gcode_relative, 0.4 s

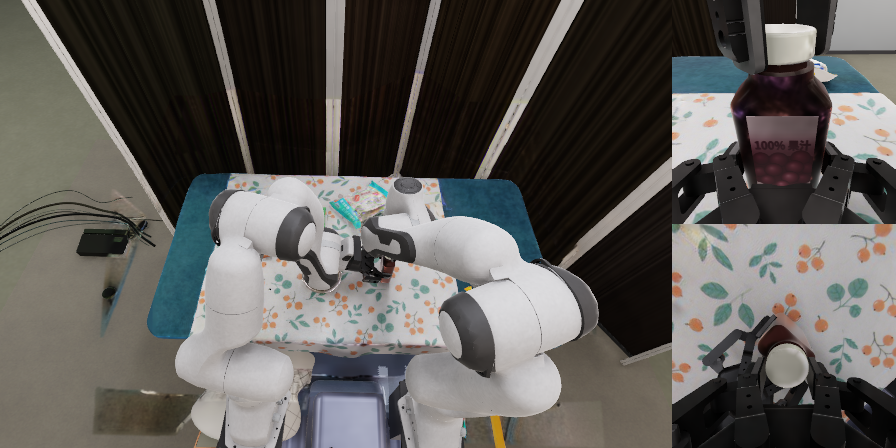R 410 -118 170, -1 0 -100, -72 -69 1, 37. L 412 -124 73, 5 -94 -33, -100 -5 0, 57. Camera -169 35 1176, 56 2 -83, 6 -100 2

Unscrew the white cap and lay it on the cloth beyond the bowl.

T1 G91 G1 X0.0 Y0.0 Z0.6 A0.2 B-0.2 C0.3 S0.3
T2 G91 G1 X0.4 Y-0.1 Z0.1 A0.0 B0.0 C0.0 S17.7
